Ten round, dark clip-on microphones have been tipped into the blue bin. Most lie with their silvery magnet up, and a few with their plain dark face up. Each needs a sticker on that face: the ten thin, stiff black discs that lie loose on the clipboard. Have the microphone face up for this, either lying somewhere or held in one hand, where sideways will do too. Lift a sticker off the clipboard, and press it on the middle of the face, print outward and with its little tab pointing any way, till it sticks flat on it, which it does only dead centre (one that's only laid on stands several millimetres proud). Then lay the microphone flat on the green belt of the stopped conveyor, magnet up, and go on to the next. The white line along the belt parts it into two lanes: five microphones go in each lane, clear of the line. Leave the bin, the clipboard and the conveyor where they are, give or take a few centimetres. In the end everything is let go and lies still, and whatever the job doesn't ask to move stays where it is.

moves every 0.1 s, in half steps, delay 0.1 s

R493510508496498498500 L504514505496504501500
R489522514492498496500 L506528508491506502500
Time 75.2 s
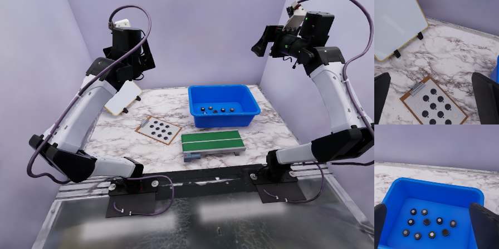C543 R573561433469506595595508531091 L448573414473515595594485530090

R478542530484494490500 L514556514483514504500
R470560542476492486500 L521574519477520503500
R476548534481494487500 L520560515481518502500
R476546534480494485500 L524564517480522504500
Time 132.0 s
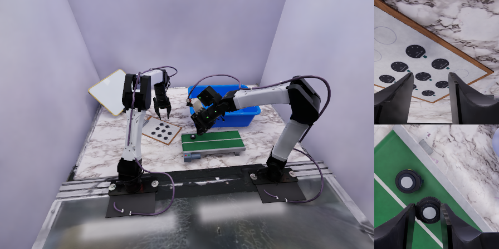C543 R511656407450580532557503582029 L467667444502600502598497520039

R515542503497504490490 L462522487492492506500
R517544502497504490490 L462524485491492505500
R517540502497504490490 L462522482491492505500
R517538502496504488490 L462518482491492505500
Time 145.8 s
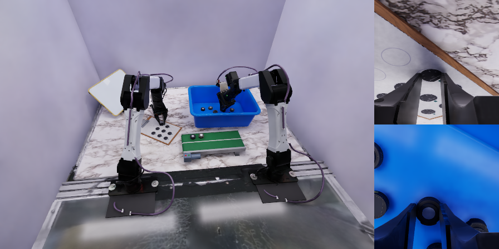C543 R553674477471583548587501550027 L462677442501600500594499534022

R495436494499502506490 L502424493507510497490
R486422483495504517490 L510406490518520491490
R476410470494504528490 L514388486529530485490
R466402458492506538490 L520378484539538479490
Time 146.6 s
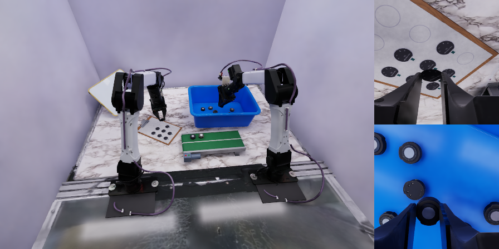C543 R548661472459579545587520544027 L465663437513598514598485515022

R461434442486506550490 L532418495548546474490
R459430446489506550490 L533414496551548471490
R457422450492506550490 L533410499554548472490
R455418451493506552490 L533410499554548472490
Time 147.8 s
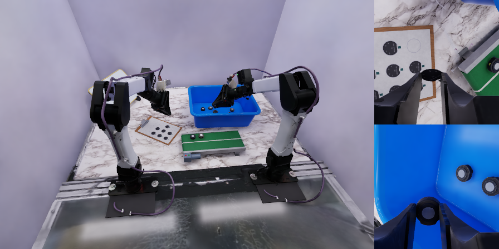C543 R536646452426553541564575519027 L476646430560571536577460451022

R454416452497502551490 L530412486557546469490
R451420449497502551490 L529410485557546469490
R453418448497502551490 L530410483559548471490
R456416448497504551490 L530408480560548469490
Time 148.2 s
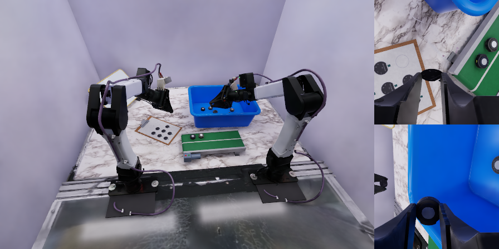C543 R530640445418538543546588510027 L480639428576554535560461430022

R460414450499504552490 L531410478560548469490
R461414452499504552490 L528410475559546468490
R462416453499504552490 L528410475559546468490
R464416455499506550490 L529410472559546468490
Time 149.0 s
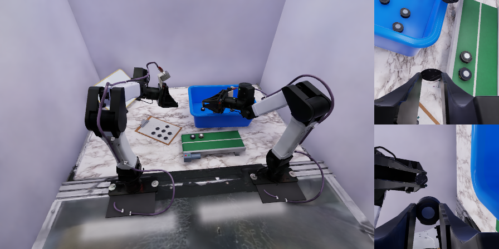C543 R520630432412511545510599496027 L487627424595524519525479405022

R480434475504510533490 L536434471544532478490
R481442482506508526490 L544438475537528483490
R483452485505508519490 L544448478530522486490
R484462490507506515490 L539454481525516490490
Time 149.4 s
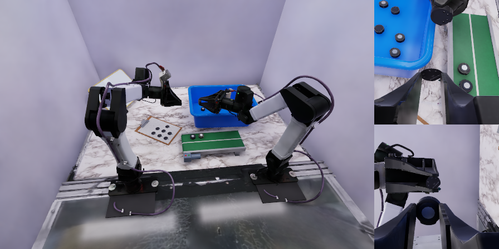C543 R515624429412500548497600494027 L493623423598514511512491401022

R488470492506506511490 L531462485519510492490
R492474493506504508490 L518468488515508493490
R493480495507502505490 L515470490513504494490
R493484495505502503490 L515472493512504496490
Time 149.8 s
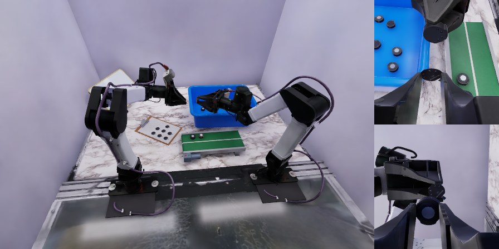C543 R513622428413497550493600494027 L497621422599511507507495400022

R491482495505500503490 L519478492510502497490
R488482494505500503490 L521480494510502497490
R486482496505500503490 L519484498509500498490
R489482499505500503490 L510484500509500498490
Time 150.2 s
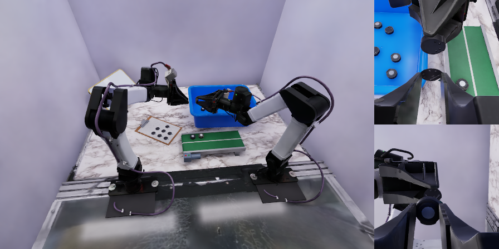C543 R512622428413497550493600494027 L500621421599510505505496400022

R492482499508500504490 L504484499507498499490
R496480501508500504490 L502482499510498500490
R496476501508500504490 L500480497510498500490
R494474499508500504490 L500480497510500500490
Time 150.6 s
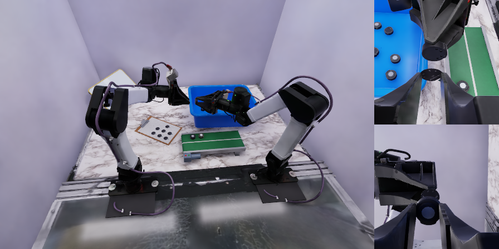C543 R511623428413498550494600493027 L501621422599510505505496400022

R494474499509500505490 L499480496510500500490
R496476498508500504490 L499480496509500498490
R499482498507500502490 L499480496509500498490
R500488500 L499482496507500499490
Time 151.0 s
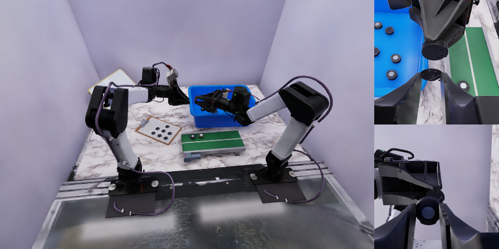C543 R511621428413496550493600495027 L501621422599510505506496400022

R502490499 L500484497507500499490
R502492499 L502492499
R502494499
R502494499
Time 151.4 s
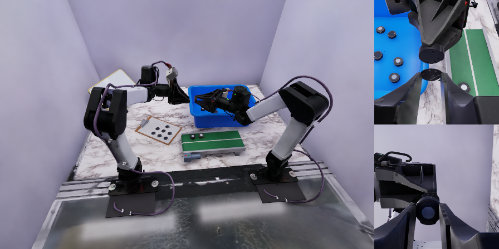C543 R511620428414495550492600496027 L501619421599509506506500400022

R502494499
R502496499
hold
hold
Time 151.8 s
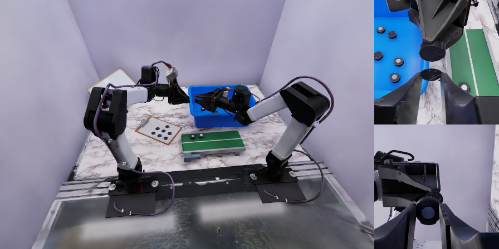C543 R511619428414494550492600498027 L501619421599509506506500400022

R500506500
R500504500
R500506500
R500504500
R500504500 L504498502
R500504500 L508498501
R500504500 L511496501
L514494501
L508494504
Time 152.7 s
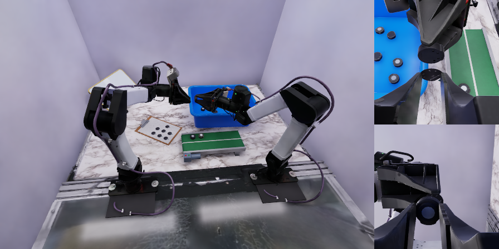C543 R511619428414495550492600497027 L502619421599510505505500400022

L507494505
L502496506
L501496504
L501496504
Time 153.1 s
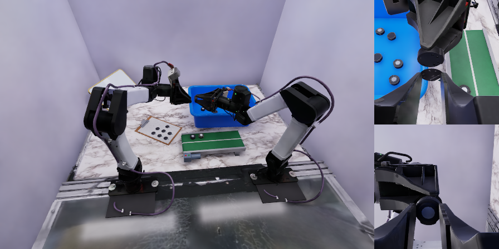C543 R511619428414495550492600497027 L503618421599510505505501400022

L501496504
L501496504
hold
hold
hold
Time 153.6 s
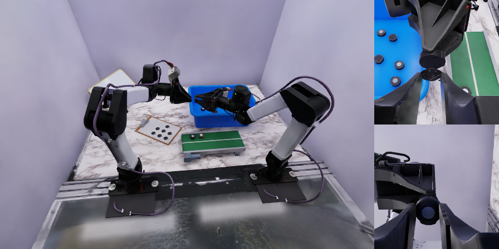C543 R511619428414495550492600497027 L503617421599509506506501400022

hold
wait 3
L504502499
L510502500
L513502500
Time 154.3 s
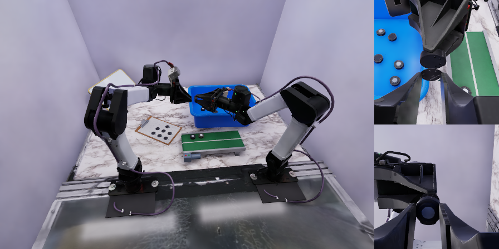C543 R511619428414495550492600497027 L504618421599509506506500400022

L516504500
L514504501
L513502503
L514502501
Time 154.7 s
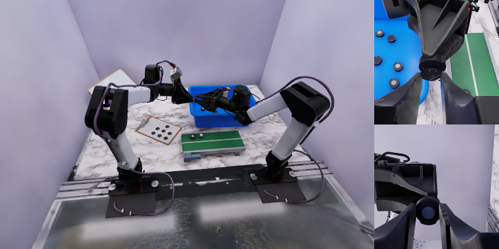C543 R511619428414495550492600497027 L506618421599509505505500400022

L514502501
L514502501
L514502501
L513502503
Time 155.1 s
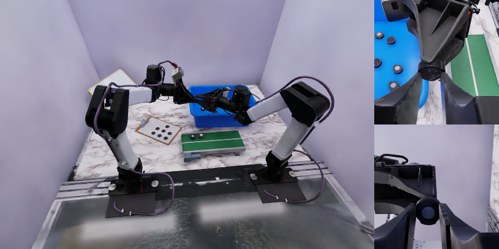C543 R511620428414495550493600497027 L507618421599509505505500400022

L514502501
L513502500
L512502498
R496500495 L510502497
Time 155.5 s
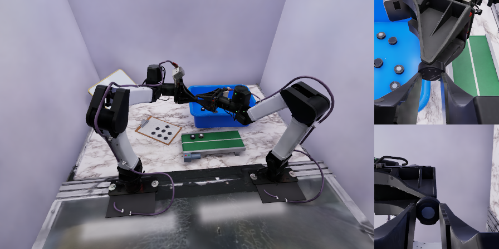C543 R511620428414495551492600497027 L508618422599509506506500400022

R496500495 L510502497
R497500497 L510502497
R496500495 L510502497
R496500495 L509502495
R495500494 L508502494
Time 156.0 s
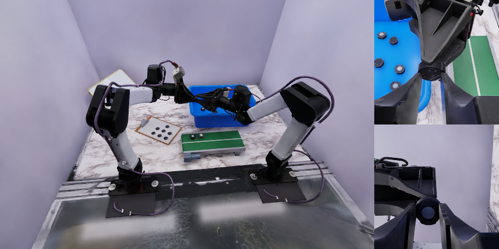C543 R512620429415495552492600497027 L508618423599509507507500400022

R495500494 L508502494
R495500494 L508502494
R495500494 L508502494
R495500494 L508502494
R495500494 L507502492
R495500494 L499502493500504500534
R494500492 L494502492500504500534
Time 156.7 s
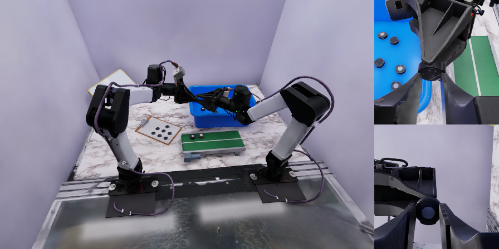C543 R512620429415495552492600497027 L508618423599509508508501400026

R497500493 L491500489499504498528
L492500478497510500500
R505500503 L490500478497510500500
R508500504 L484500477497510500500
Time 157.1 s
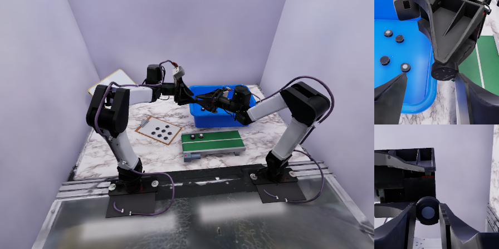C543 R511620427413495549493600497027 L507618424599510511511501401054

R514500504 L469496474496510498500
R518500503 L453494474496510498500
R518504503503502497490 L435502483491498505500
R520508502507500492490 L424508489485488510500
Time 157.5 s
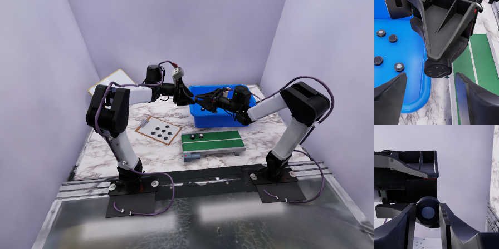C543 R511620427413495549493600497027 L506619423599510507507499400054

R517512496510494484490 L426516491477478516500
R521518494515492475490 L432520493472472520500
R522526492519488466490 L435528499468466524500
R521532491523486458490 L436534503465462526500
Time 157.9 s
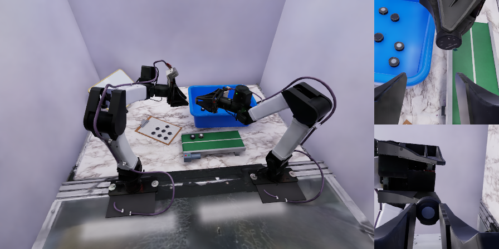C543 R512621426411498546498600501027 L498622423597518514516489402054

R521536491525484454490 L435538506463460527500
R520534489526482453490 L435538506464458529500
R521536488528480452490 L434538504464458529500
R523540487527480450490 L434536504463456527500
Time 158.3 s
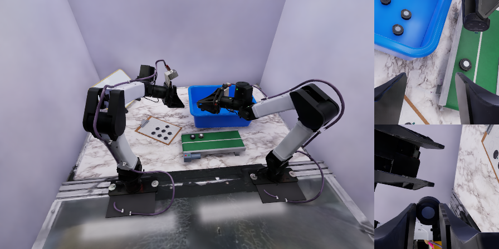C543 R513624423408510539516598513027 L493628425591534526534477409054

R524544488525480449490 L434536504461454529485
R526544487525480449490 L435538506460454527485
R527544486525480449490 L435538506460454527488
R530544483525480449490 L438542506459454526500
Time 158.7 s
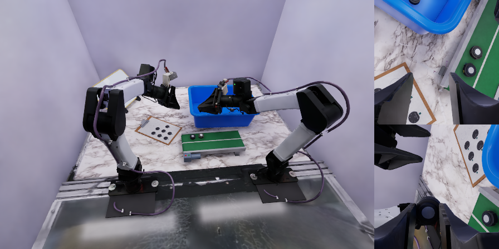C543 R514629421409525533534590528027 L487632426579550535554470421040

R530542480525480449490 L437548505457454527500
R530542483525480449490 L438550503456454528500
R529540482527480447490 L438546503457454527500
R529540482527480447490 L439544501457454527500
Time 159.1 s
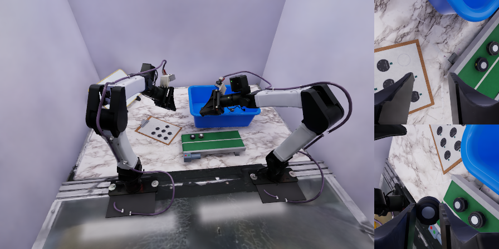C543 R516633419413540528549576543027 L481639429564566539572466439039

R531542485527482447490 L442544498457456527500
R534544485527482447490 L442542495457456527500
R536544487527482447490 L442542495457456527500
R537544488527484447490 L442542493457456527500
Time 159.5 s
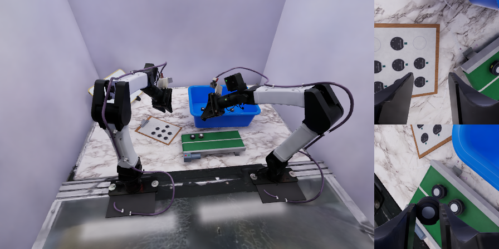C543 R517639414421556525559555560027 L474645432545582536587468463039

R536546491526484446490 L441540491459456528500
R536546494526484446490 L443540490459456528500
R537548495524484447490 L442540488459456528500
R537550495524486447490 L443540487456456528500
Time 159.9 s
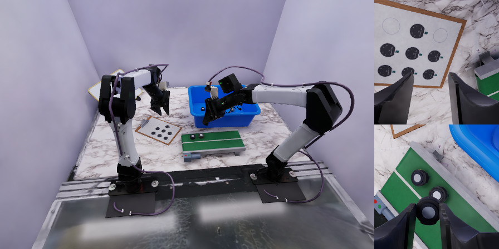C543 R518643411430567526561536570027 L470651433530591529595474483039

R537548498521488452490 L442542485457456527500
R536542499519490456490 L442542483457456527500
R532536505515492462490 L444538478460460524500
R531534506515494465490 L446532477464462522500
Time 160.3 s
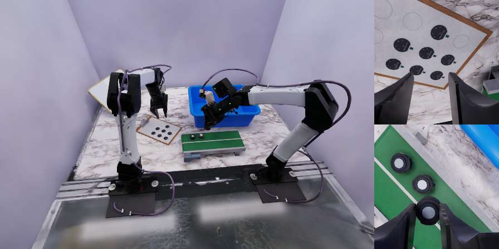C543 R520649409442576529560516578027 L465658435514597517599485503039

R528540506512494470490 L450526479470468520500
R525546505510496474490 L453522477473472517500
R525552505506498479490 L456524477477476513500
R524556504503500485490 L458526477480480511500
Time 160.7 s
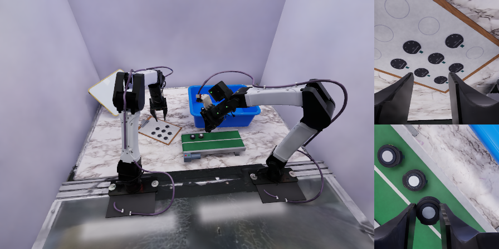C543 R521653408448580531557505582027 L463663436505600507599494516039

R523554502500502487490 L461524477483484508500
R518540506500502490490 L465518479485486507500
R513530507501502492490 L468516480488490504500
R513526507499502493490 L468516480490490503500
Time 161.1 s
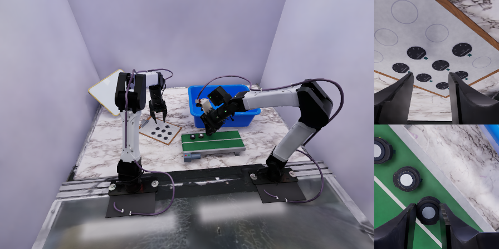C543 R522658408451581532557503582027 L462667436501600503598498521039

R515528503499502493490 L469518481491492502500
R518532501498502491490 L471522480491492502500
R518532501498502491490 L468526477490492503500
R518528501498502491490 L470524476490492503500
